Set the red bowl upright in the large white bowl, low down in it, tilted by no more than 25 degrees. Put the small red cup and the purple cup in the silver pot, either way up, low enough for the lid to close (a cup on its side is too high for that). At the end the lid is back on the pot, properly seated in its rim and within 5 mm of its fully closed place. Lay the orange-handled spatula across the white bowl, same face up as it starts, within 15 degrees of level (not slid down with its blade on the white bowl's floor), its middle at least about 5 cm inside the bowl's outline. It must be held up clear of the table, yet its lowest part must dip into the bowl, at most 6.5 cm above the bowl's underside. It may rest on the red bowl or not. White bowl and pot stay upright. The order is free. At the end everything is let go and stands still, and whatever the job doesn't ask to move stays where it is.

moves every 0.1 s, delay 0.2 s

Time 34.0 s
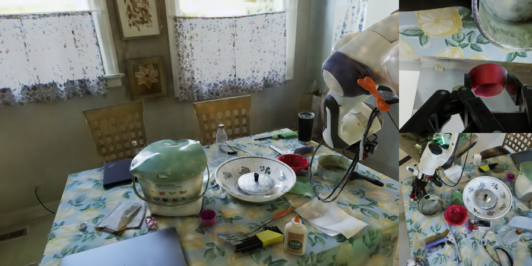C521 R663625489550582528453499588047e589511384

R466523520498487501490
R473530523498487501490
R485536521498491500490
R494537518498494499490
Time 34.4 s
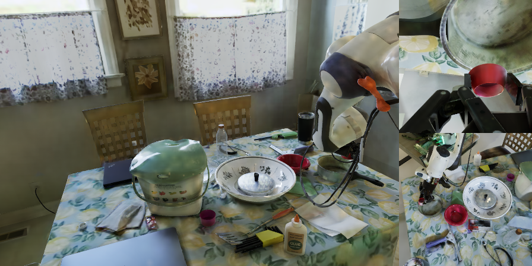C521 R650630494545583532443499582047e588513385

R499532515499496499490
R501528512
R501523510
R501519507
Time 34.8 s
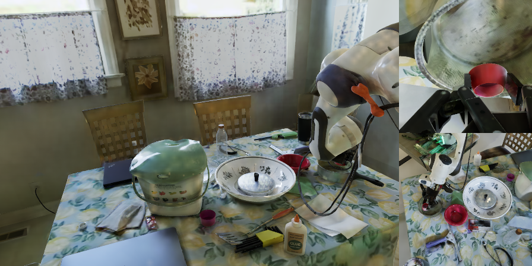C521 R648640498543584534439500579047e589519390

R500515506
R499513505
R499511504
R499511502
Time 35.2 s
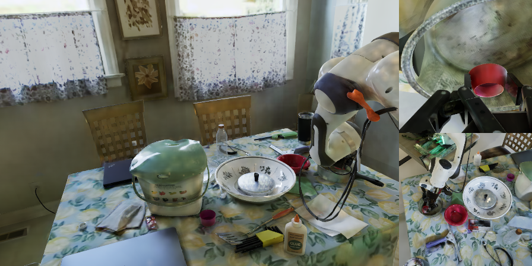C521 R649645499544583534437501578047e590524393

R499511500
R499510499
R498508500
R498506500
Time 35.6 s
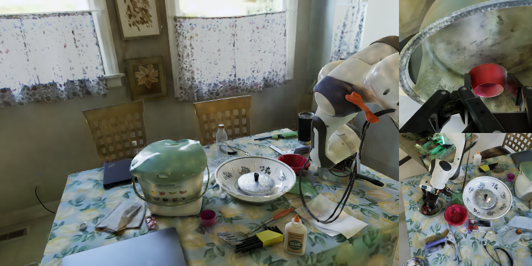C521 R649647500544583534437501578047e590526394

R497504501
R497503501
R497502501
R497502501
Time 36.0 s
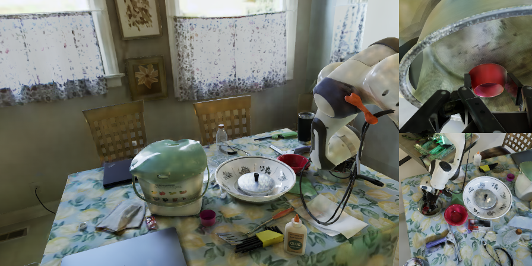C521 R649649500544583534437501577047e590526394

R498502500
R499502500
hold
hold
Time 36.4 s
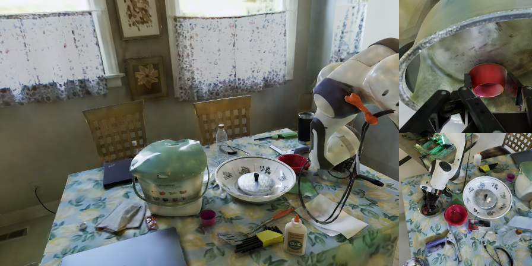C521 R649649500543584534438500579047e590527395

hold
hold
hold
hold
